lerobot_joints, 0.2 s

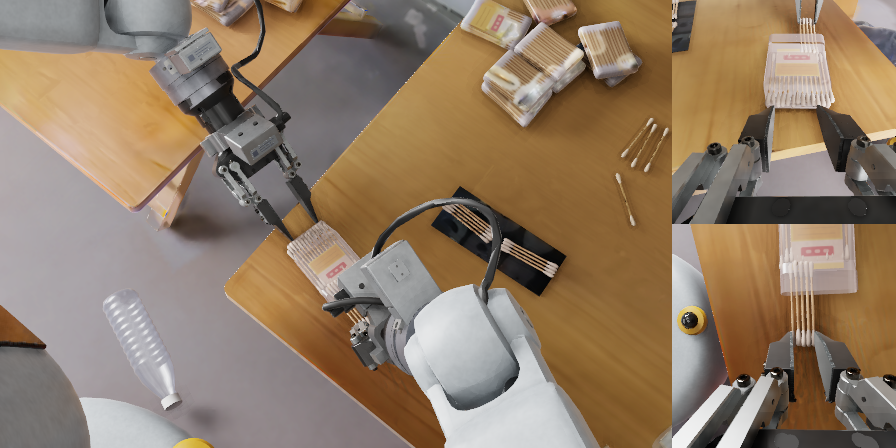R joints -12 33 -55 107 33 -40 -26, 363 -107 19, 10 40 -91, 97 -25 0, 19. L joints 12 -51 58 -67 -40 -22 54, 409 29 8, -16 -86 -49, -98 19 0, 36. Camera 126 -257 974, 30 24 -92, 63 -77 0
{"right_j1.pos": -11.7, "right_j2.pos": 33.4, "right_j3.pos": -55.4, "right_j4.pos": 107.2, "right_j5.pos": 32.8, "right_j6.pos": -40.2, "right_j7.pos": -26.2, "right_grip.pos": 19, "left_j1.pos": 11.9, "left_j2.pos": -50.6, "left_j3.pos": 58.0, "left_j4.pos": -66.5, "left_j5.pos": -39.6, "left_j6.pos": -21.7, "left_j7.pos": 54.5, "left_grip.pos": 37}

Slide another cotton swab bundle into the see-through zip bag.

{"right_j1.pos": -9.3, "right_j2.pos": 35.4, "right_j3.pos": -58.4, "right_j4.pos": 106.8, "right_j5.pos": 35.5, "right_j6.pos": -38.7, "right_j7.pos": -24.2, "right_grip.pos": 13, "left_j1.pos": 12.0, "left_j2.pos": -50.8, "left_j3.pos": 58.0, "left_j4.pos": -66.6, "left_j5.pos": -39.7, "left_j6.pos": -21.6, "left_j7.pos": 54.4, "left_grip.pos": 37}
